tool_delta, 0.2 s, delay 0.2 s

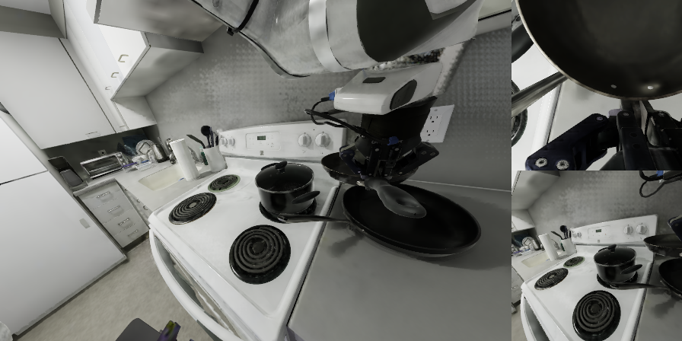R 205 194 257, 5 98 19, 92 3 -40, 11. Camera 401, -9 41 91, 98 21 0

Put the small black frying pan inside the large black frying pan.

R512551537493498520489
